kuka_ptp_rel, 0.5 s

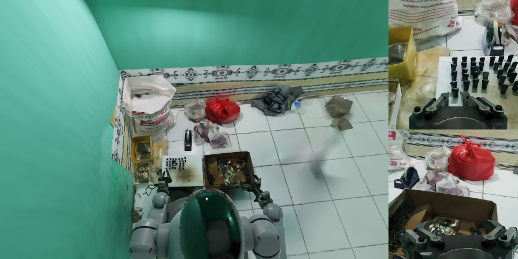R joints -106 76 55 116 9 -13 -32, 315 -324 255, 80 24 -55, 29 -96 2, 97. L joints 88 -78 -24 -103 -14 24 -10, 395 228 146, 75 1 -66, 0 -100 -1, 20. Camera 46 35 1534, 44 -2 -90, -4 -100 0

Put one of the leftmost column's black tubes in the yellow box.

L: PTP_REL {A1 -1.35, A2 3.30, A3 2.89, A4 1.37, A5 -4.34, A6 -1.71, A7 -3.18}
L: GRIP(8.5)
